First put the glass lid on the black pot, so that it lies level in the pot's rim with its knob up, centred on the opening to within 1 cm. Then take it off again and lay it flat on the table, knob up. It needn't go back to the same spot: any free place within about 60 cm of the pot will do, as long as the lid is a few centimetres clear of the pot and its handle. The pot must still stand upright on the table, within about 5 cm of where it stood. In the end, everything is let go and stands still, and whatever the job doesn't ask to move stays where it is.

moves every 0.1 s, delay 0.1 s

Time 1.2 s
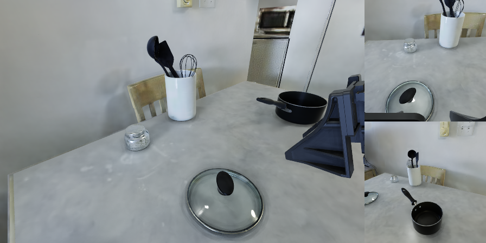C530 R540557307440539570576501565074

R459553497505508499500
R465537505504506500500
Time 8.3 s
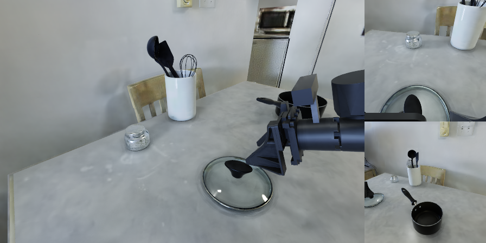C530 R538570328422537550554500584073

R500509481500483500500
R497502486501489501500
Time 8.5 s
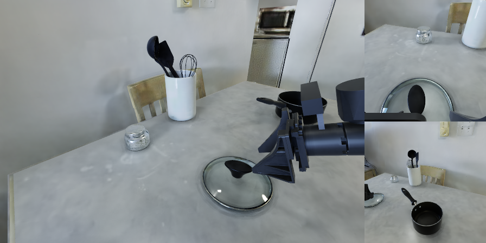C530 R538571326417537543546500589073

R500504490500493500500
R503508492499496498500
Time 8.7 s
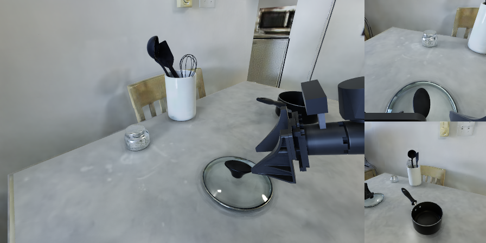C530 R537570325415535540543500590073

R505509493499497498500
R505509494499498498500
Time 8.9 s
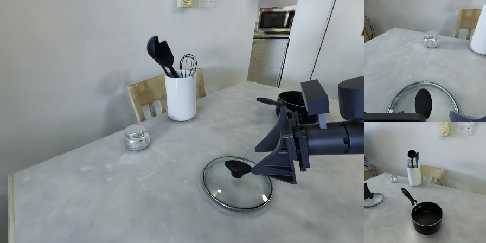C530 R537570325415535539542500591073

R506509494499499498500
R505508495
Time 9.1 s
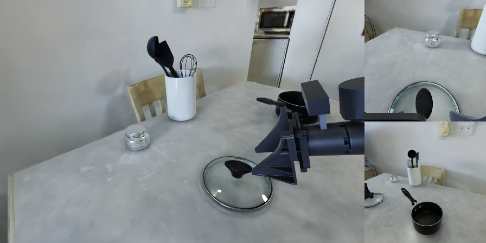C530 R538571324415536539541500591073

R503505497
hold
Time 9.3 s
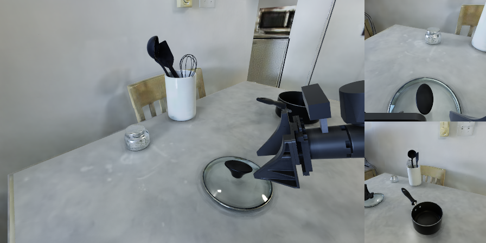C530 R538572324415537538541500591073

hold
hold
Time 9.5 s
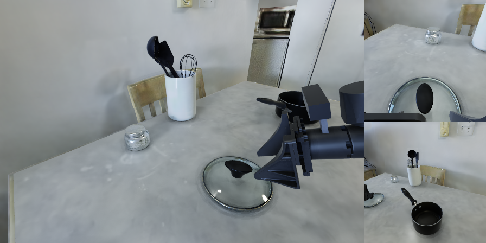C530 R538572324415537538541500591073

R495501501
R490502503
R479506507
R468506512
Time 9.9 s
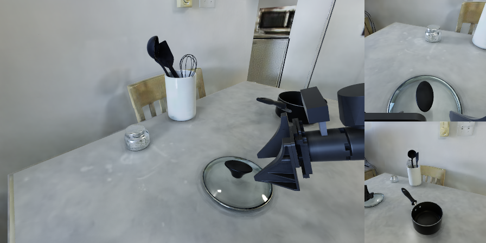C530 R538576324416539538541501591073

R466502514501500502485
R468501512501500502485
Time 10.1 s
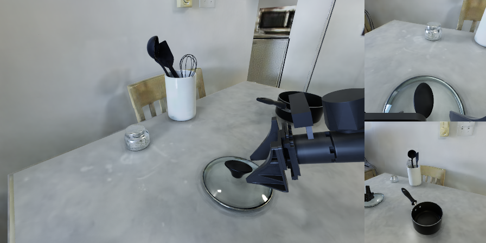C530 R533578326416538538541500591062

R474501509
R479502507
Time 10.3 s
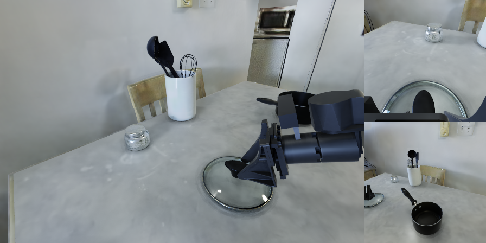C530 R529579328415538538541500591060

R484501505
R486499504
